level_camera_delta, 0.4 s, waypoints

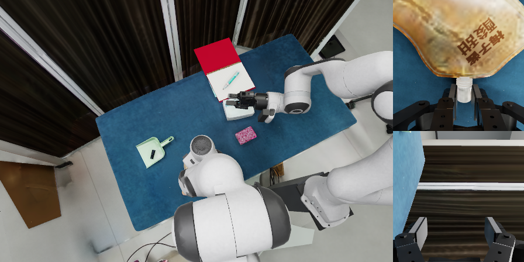R 144 961 433, -100 0 7, 0 -100 0, 60. L 41 1102 205, 8 100 6, -65 1 76, 15. Camera 1135, 0 96 29, 100 0 0

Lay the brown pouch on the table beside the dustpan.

R500500500 L497435504500513501485
